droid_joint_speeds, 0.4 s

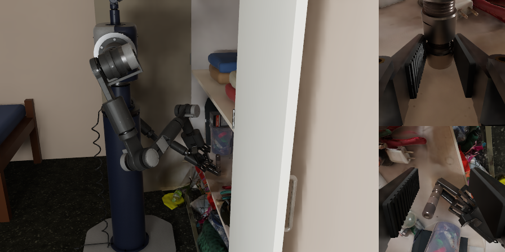R joints 112 -81 39 102 -165 80 162, 388 -109 183, 39 29 -87, -89 35 -28, 48. L joints 79 98 111 37 -149 -18 -15, 495 36 37, 77 -51 -39, -59 -80 -11, 25. Camera 80 -1768 977, 13 93 -34, 99 -14 0

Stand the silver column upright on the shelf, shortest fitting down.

[0.00, 0.00, 0.00, 0.00, 0.00, 0.00, 0.00, 0.34, -0.09, -0.02, -0.21, -0.16, 0.07, -0.08, -0.29, 0.90]
